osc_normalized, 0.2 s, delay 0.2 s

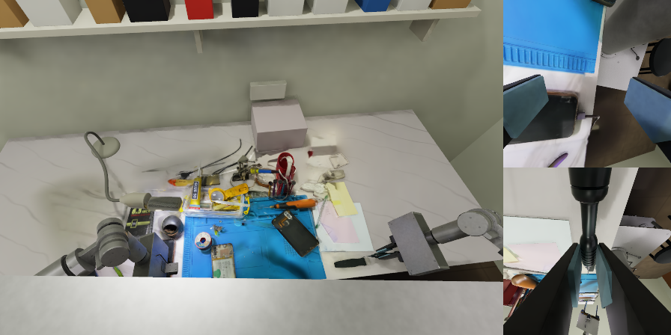R 282 -414 64, -4 43 -90, -100 -9 0, 14. L 192 235 57, -24 -26 -94, -93 -21 30, 81. Base. Camera 78 1 830, 57 0 -82, 1 -100 1

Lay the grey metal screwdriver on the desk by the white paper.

[0.020, -0.127, -0.092, 0.003, 0.007, 0.023, 1.00, 0.020, -0.160, 0.020, 0.127, -0.094, 0.365, -0.99, 0.000, 0.000, -0.002]
